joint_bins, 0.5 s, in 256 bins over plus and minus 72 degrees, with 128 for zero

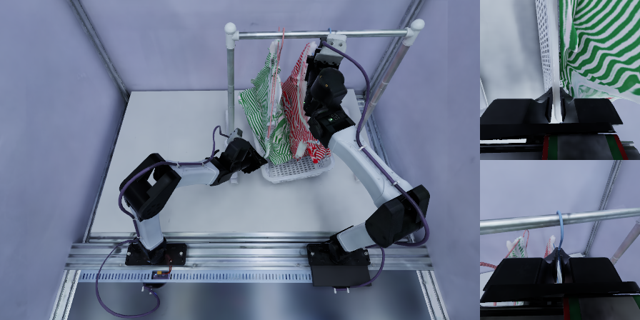R joints 25 84 81 16 38 -10, 449 -215 459, 95 -23 19, -24 -97 2, 4. L joints -46 105 55 16 -3 -66, 323 -62 93, 61 -56 -56, 8 -66 75, 14. Camera -175 3 951, 51 2 -86, 0 -100 -2

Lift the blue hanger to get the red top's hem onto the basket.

120 124 124 128 121 130 0 128 128 128 128 128 128 0
